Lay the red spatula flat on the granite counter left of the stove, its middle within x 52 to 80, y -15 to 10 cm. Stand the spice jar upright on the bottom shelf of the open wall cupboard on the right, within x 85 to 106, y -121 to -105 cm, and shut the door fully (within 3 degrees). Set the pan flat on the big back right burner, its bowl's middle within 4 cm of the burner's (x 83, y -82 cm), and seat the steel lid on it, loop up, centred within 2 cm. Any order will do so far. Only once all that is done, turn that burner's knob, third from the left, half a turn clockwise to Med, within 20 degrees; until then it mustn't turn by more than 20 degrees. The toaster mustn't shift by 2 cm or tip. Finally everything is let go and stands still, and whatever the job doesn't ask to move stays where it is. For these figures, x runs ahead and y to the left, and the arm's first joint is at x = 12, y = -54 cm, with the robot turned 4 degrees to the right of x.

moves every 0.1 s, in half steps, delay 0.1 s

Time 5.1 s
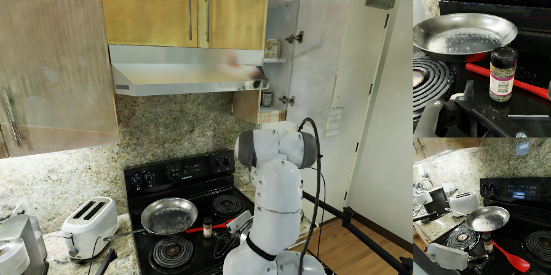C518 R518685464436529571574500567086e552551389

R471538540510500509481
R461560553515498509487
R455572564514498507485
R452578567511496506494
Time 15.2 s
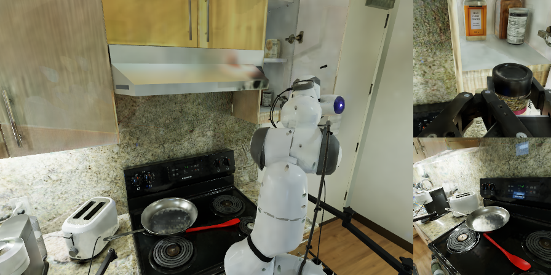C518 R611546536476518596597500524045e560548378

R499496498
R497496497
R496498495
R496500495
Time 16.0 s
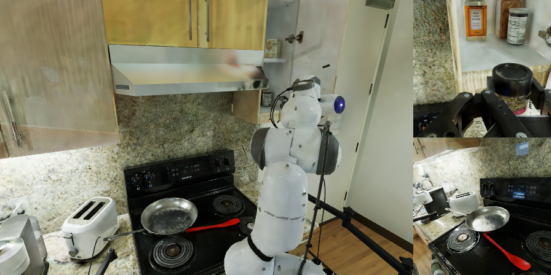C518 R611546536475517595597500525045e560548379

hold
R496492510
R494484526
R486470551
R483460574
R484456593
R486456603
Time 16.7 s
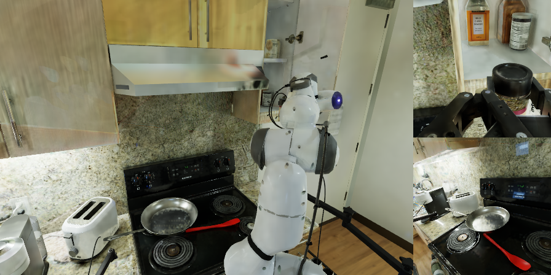C518 R609541540474518595597501526045e561550383

R491458610504504498490
R493460613506504500490
R492468618513504501490
R494476617519506503490
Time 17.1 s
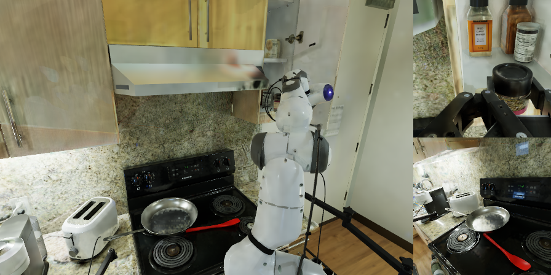C518 R604536554473518595596501527045e564557395

R500486593519506503490
R500492584519506505490
R500490574521504504490
R499486565522504506490
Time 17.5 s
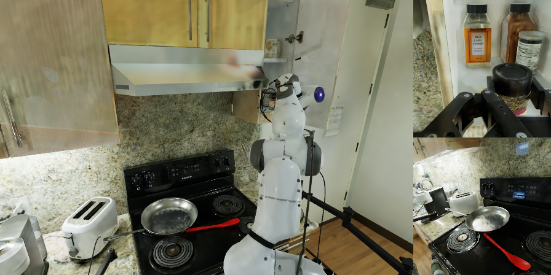C518 R603537565473514595596500527045e566565405

R502486551519504505490
R503492544517506504490
R504494537514506503490
R504496531512504504490
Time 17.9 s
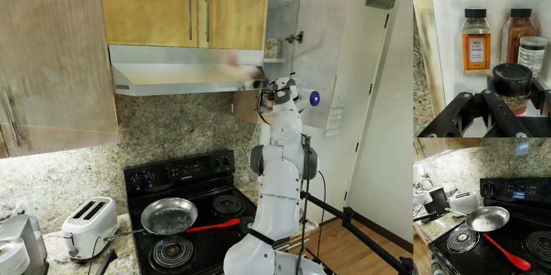C518 R602537571473509596596500527045e568572411

R503496527510504504490
R504498526510504504490
R504500524510504504490
R504502524509504505490
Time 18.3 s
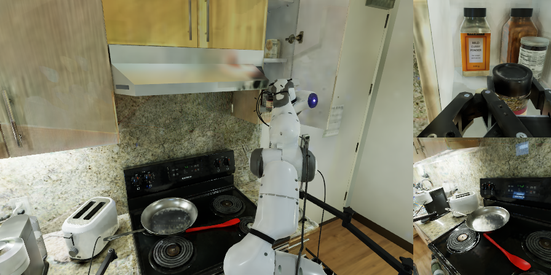C518 R601539574473508596596499527045e569576415

R504500520509506505490
R504496516509506505490
R505492511509506505490
R504492509508504503490
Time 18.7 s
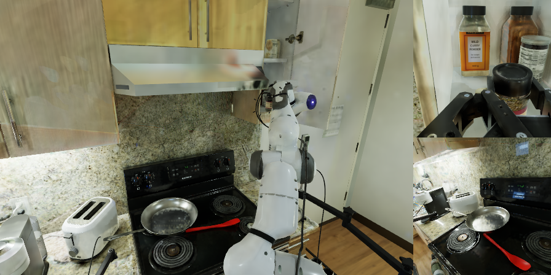C518 R601540575473507596596499527045e569578416

R506492508508504503490
R506492508508504503490
R506494508506504504490
R502496506
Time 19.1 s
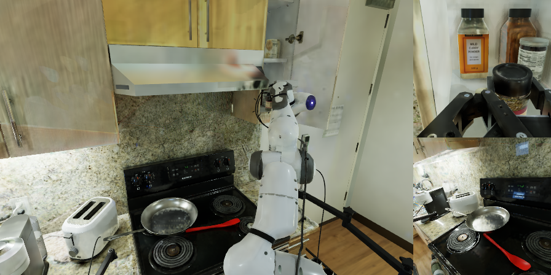C518 R601539576474505597597500526045e569579417

R502498504
hold
hold
hold
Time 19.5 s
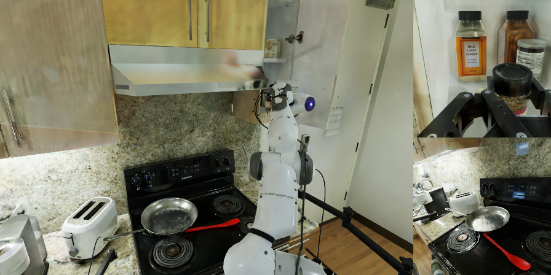C518 R602539577475504597597501525045e569580417

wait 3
R500504500
R500508500
R500508500499500498514
R499508498499500498511
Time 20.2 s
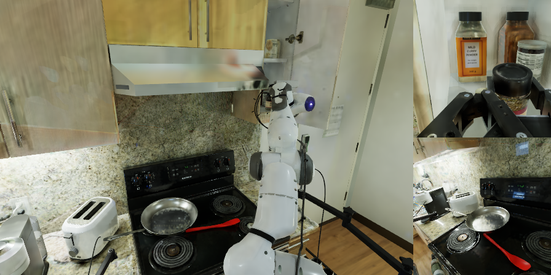C518 R602539577475503597597500525045e569580417

R499506498500500500511
R499506498498500501505
R499508498
R501508497
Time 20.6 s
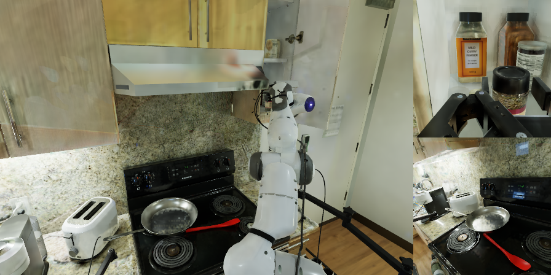C518 R602539577475503597597500525056e569580418

R501508497
R499506498
R498502496
R498500496
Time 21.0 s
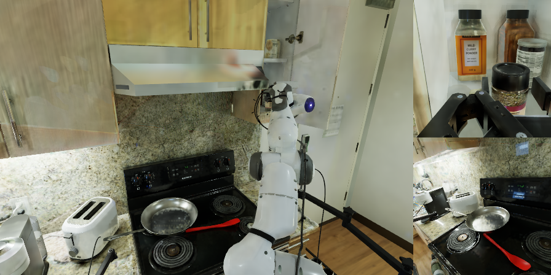C518 R602540577475503597597500525056e569580417

R498498496
R504500479
R508504462
R513510447
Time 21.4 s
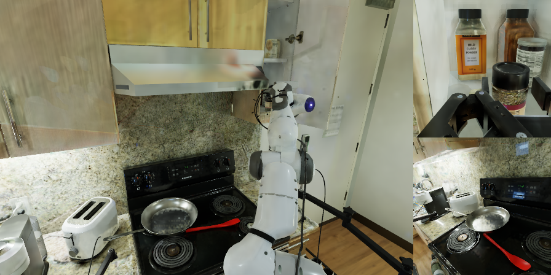C518 R602540576475504597597500525056e568578416

R513514438500498500500
R511528448503498501484
R506542461505500502484
R502552473505500502476
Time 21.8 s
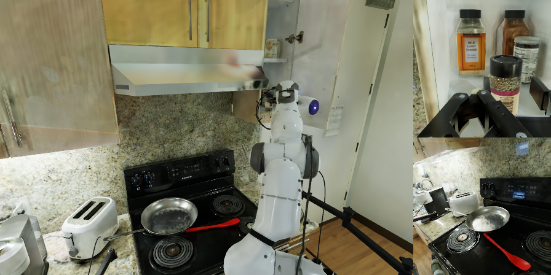C518 R604541570475502597597500525048e567568408

R502558484505500502485
R504550494505500502480
R507542501507500501486
R507522512505502502494
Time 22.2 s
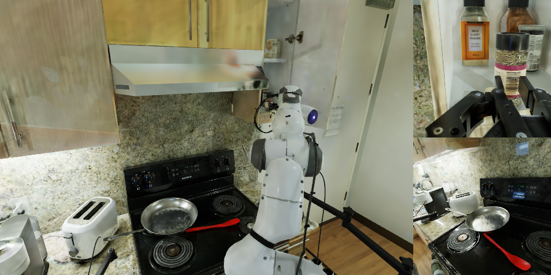C518 R602550568474499597597500526023e566564404

R507508521
R507496532
R508492540
R510492550
